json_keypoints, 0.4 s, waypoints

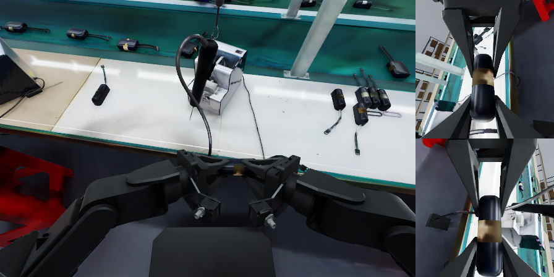R 359 -59 163, 57 68 -47, 63 1 78, 27. L 363 -10 160, 40 -86 -32, -63 0 -78, 27. Base. Camera 221 25 533, 50 0 -87, 0 -100 0
{"right": {"points": [291.0, -140.3, 219.3, 344.5, -59.3, 144.9, 374.1, -59.0, 181.5]}, "left": {"points": [315.3, 93.7, 197.9, 348.0, -9.8, 141.7, 377.4, -9.8, 178.4]}, "base": [0.0, 0.0, 0.000]}

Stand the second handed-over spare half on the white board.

{"right": {"points": [291.5, -140.7, 219.3, 348.6, -60.1, 148.7, 371.8, -59.8, 177.5]}, "left": {"points": [315.7, 92.2, 197.8, 353.1, -11.0, 146.2, 374.7, -10.8, 173.0]}}
